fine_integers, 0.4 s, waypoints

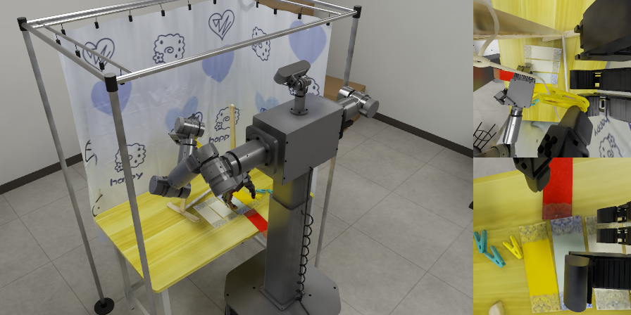R 311 -2 92, -29 -34 -89, -59 -67 45, 85, tips -59 -45 148, -84 -142 146, -60 -161 144, -6 -90 62. L 501 136 403, -34 -62 -71, 76 26 -60, 0, tips -58 103 101, -54 108 107, -26 118 110, -11 105 32. Camera -910 1076 1458, 63 -53 -56, -65 -76 0
31085,-207,9224,25246,-9521,-2239,8473,-5924,-4549,14767,-8415,-14168,14591,-6020,-16130,14360,-598,-8958,6163,50055,13577,40325,14659,24765,-11950,0,-5778,10324,10079,-5443,10753,10749,-2610,11752,10984,-1124,10495,3195

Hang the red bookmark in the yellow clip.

28635,557,9037,25985,-8406,-2626,8692,-5902,-4628,14734,-8370,-14095,14577,-5992,-16082,14354,-608,-8938,6086,50134,13196,40435,14333,24101,-12898,0,-5773,10340,10063,-5445,10759,10755,-2612,11759,10988,-1115,10494,3221
